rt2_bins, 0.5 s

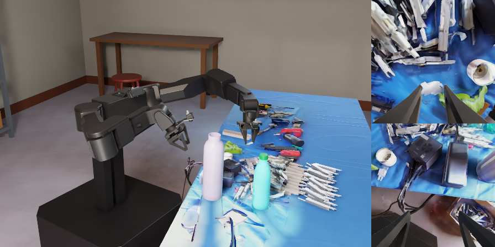R 551 -80 133, 54 28 -79, 46 -89 0, 67. L 702 202 88, 13 -14 -98, -75 -66 0, 31. Base. Camera 1449 -1362 798, -54 77 -34, 82 57 0

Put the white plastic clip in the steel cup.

0 128 128 128 128 128 128 81 84 89 129 127 130 122 191 128 128 128
